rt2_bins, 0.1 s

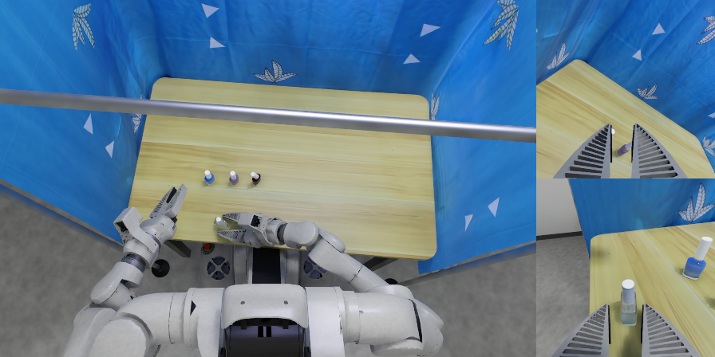R 286 137 25, 23 77 -60, 95 -30 -1, 44. L 338 247 222, 86 -27 -42, 3 -81 59, 30. Camera -5 -8 1299, 33 0 -94, 0 -100 0

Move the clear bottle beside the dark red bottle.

0 128 130 127 128 128 128 164 128 128 128 128 128 128 187
